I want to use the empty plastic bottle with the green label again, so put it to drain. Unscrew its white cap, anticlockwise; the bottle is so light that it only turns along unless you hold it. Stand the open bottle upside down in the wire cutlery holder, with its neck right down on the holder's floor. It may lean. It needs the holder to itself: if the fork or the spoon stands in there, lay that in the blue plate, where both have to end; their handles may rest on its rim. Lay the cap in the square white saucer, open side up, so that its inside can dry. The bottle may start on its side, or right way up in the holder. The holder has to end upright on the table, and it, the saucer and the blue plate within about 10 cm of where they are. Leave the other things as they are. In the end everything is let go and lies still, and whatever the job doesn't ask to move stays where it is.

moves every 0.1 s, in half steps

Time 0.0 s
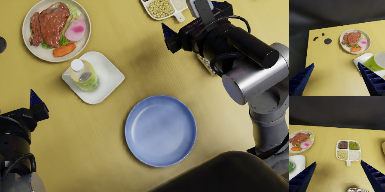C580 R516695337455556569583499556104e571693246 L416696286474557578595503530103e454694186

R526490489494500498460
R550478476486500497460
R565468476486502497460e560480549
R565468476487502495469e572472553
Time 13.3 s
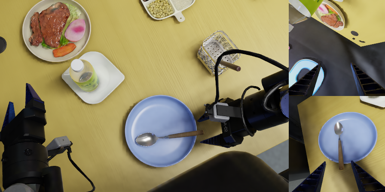C580 R532733266430568478495526597060e625658241 L423698287476550583430550450071e401649178

R515462517498504493500 L527512502506506507500e498500523
R517448528494508487500 L531504508512510513500
R518436537498508484500 L543518506511512511500
R510462523499504491500 L525514501504506506500
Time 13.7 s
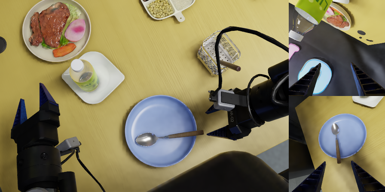C580 R535723271434573480503529596060e628651246 L429699289478542588423548458071e402652181

R508460523499504491500 L522512500505506508500e501504520
R517450528495508485500 L528506505510508513500e501508524
R517436539499508485500 L536514506512512513500
R510462523501504492500 L520510503508506507500
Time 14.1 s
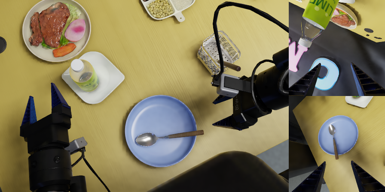C580 R538714277440578481511531594060e629645252 L434700290481533592417545466071e404655184

R510462523499506491500 L517514500506506507500
R515448527497510486500 L524506505510508513500e506512517
R516436541499510485500e497466535 L529514503510510513500e509516521
R510462523499504491500e497486520 L518506505507506509500
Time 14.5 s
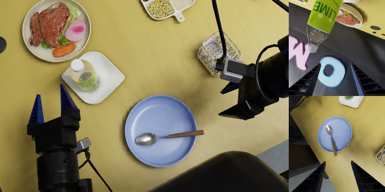C580 R540704282445582483519532593060e629639257 L439702291484526595412540474071e405658186

R515470534500508489500 L518508503509506510500
R525464546496514481500 L528506505515510517500
R520470542501510486500 L522512500510506513500
R516490536501512486500 L521512502512506513500
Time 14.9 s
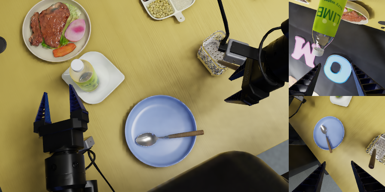C580 R544699289452587486530531590060e627633263 L443702292487515598407534483071e408663187

R520504538497516480500 L526508506519510518500e519526518
R522512543498518478500 L526514504519510522500e520528521
R520516538498520478500 L524510505521508523500
R517516532498520478500 L522510504521508523500
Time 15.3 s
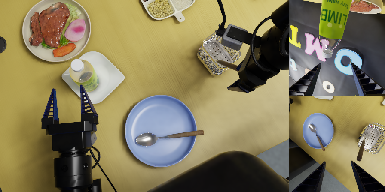C580 R548701297464593490546527584060e624626271 L449703293493498600402521494071e412669190

R516514532500520478500 L520510503521506523500
R515514527502520479500 L516508502524506522500
R514512525502520479500 L516508502524506522500
R511510521502520479500 L514508501521504523500
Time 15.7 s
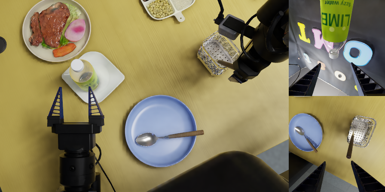C580 R551704303478597495562518576060e619626277 L453705293500481598400505501071e418674194

R510508519501518481500 L514504503522502521500
R506504511501510487500 L507504503514502514500
R505504510502510490500 L502504501504500506500
R506506511502514488500
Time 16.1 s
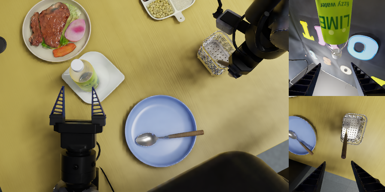C580 R552705305487599497571511569060e616630281 L454705294503474597400497502071e422677197

R506506511503514486500
R504502506501506492500
R504502506501508492500
R507504509502514488500
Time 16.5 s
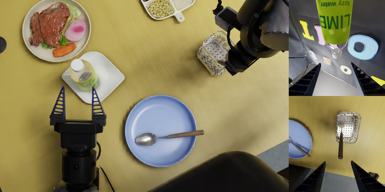C580 R553706307494600500577505564060e613632284 L454705294503474596400497502071e422677197

R505504510505514487500
R504502506503506493500
Re499490504
Re502488501
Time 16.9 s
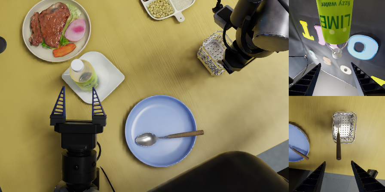C580 R553707308498600501580501561060e611633286 L454705294502474596400497502071e422678197

hold
hold
hold
R502514501500502500476 L499496514501500498479
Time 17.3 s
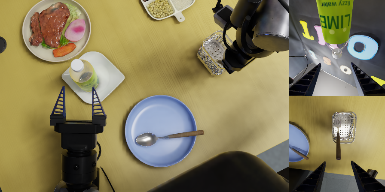C580 R553707308498600501580501560055e611633286 L454705294502474596400497502067e422677197

R502528501500504500476 L498492527501500498479
R501534496500504500486 L498488533502500501487
R501532496 L497490529
R501530496 L498492527
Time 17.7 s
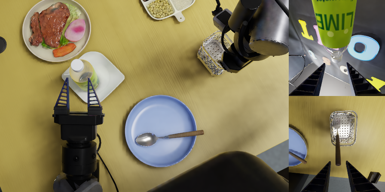C580 R553713308498600502581500559037e611636285 L454704299502473596400498502051e423677200

R501528498 L499492525
R501526498 L500492523
R501522498 L498494521
R501514498 L499496514
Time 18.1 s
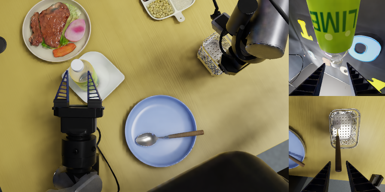C580 R554717308498600502581500559037e611638285 L454702303502473596400497502051e423677202

R500512500 L499496513
R500514500 L499498513
R501514498 L499496514
R501514498 L499496514
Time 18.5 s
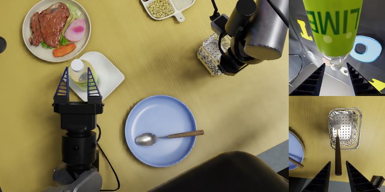C580 R554720308498600502581500559037e610639284 L454702305502473596400497502051e424677203

R501514498 L499496514
R499512497 L498496510
R498506499 L498498506
hold
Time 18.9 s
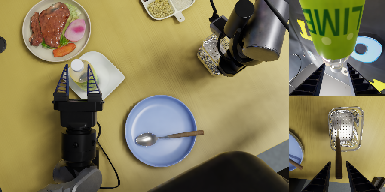C580 R553721308498600502581500559037e610640284 L454701307502473596400498502051e424677204

hold
hold
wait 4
R500500500500502500483 L499500504501500498486
R500500500500502500483 L498498506501500498486
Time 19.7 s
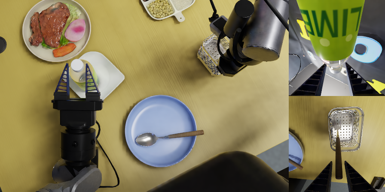C580 R553722308498600502581500558026e610640284 L454701307502473596400498502042e424677204

R500500500500500500471 L500498504500500500460
R500500500500500500479 L501498503500500500461
R500500500500500500488 L502500501500500500472
R500500500500500500488 L502500501500500500472
R500500500500500500488 L502500501500500500472
R505470498 L500484500
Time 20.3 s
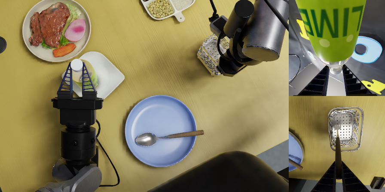C580 R554721308498600501581501558013e610639284 L454701308502473596400498502029e423676205

R508442495 L500470500
R509432499 L500466500
R510432497 L503466499
R510432497 L501466498
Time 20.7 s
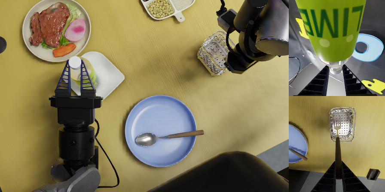C580 R556708307498600501581501558013e613632284 L454695308502473596400498501029e420674204

R507436498 L500468500
R504460500 L500480500
R504468500 L500484500
R506468496e507464494 L500484500
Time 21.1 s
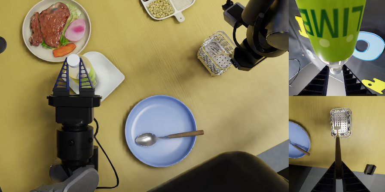C580 R557699306498600501581501558013e614626283 L454690308502473596400498502029e418672203

R504468500e507462494 L500482500
R504476500 L500486500
R503480497 L500490500
R503482499 L500490500
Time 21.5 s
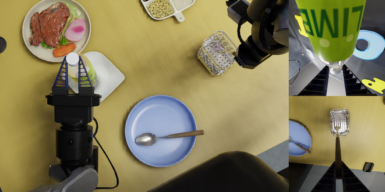C580 R557695306498600501581501558013e615620282 L454688308502473596400498502029e417671203

R503484499 L500492500
R503486499 L500492500
R503486499 L498494499
R503486499 L498492499
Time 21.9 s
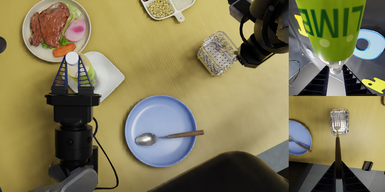C580 R558692306498600501581501558013e615619282 L454687308502473596400498502029e416670202

R502488501e502480494 L500494500
R502492501e501484496
hold
hold
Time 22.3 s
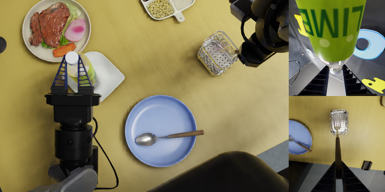C580 R558691306498600502581500558013e615616281 L454686308502473596400498502029e416670202

hold
R482510480500486511490 L498500499499510463490
R463518462499474519490 L498500499498520428490
R456522453498470521490 L500500500498524418490
R456522453500468522490 L503500499498524416490
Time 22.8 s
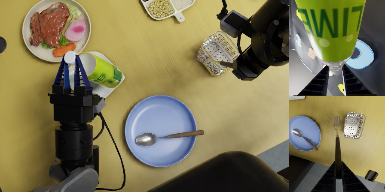C580 R550695299485599500569511572013e617613278 L454686308503473596413546515029e416670202

R458526454502468522490 L501502498498522416490
R460530454503470520490 L501502498498522416490
R463538458505470521490 L500500500498522416490
R465544458504470523490 L501500498498522416490
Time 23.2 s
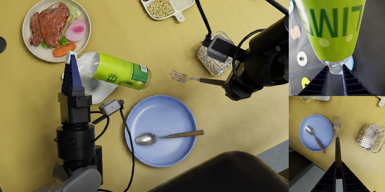C580 R541701291468595499548517586013e619610275 L454686308502473596461588526029e417671201

R472552461505470521490 L500530494488514442490
R477556465505472521490 L496562488481504467490
R486534475501484513490 L496546488487500484490
R488536476504484512490 L500544489485502483490
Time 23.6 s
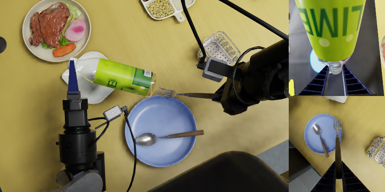C580 R536710286457590496530518594013e620614274 L453694306500482598484597518029e417672199

R477546476509476521490 L500556489479502477490
R475556465508474523490 L497562486476498474490
R477554470510476523490e518566481 L499556485477498472490
R479550471510476523490 L499548487479498471490
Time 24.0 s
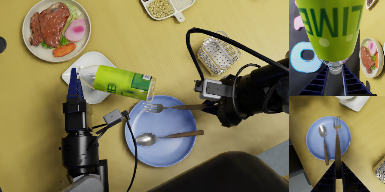C580 R531720280443582494508513599013e623624272 L453706304497499600504600501029e416672196

R481546478512478524490 L497546490479496472490
R484544481514478525490 L499542491479494472490
R489542483515478523490 L499538491479494472490e502504484
R494540489509486514490 L499534491479492472490e501504486
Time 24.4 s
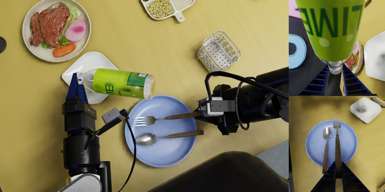C580 R527728277431572491489502599013e625633268 L452715303494516599524596486029e416672194

R497540492503494508490 L497530492480490473490
R495534496 L500526494480490473490
R498532499 L498528493480490473490
R500528500 L500520496482488474490
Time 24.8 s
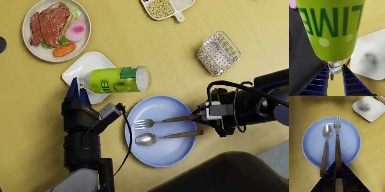C580 R527735276429570491488500599013e624640266 L452721301492532594544586475029e416672194

R501526498 L500518496483488476490
R501516498 L501508498489492485490
R501512498 L500506500490492487490
R501512498 L500508500489490485490
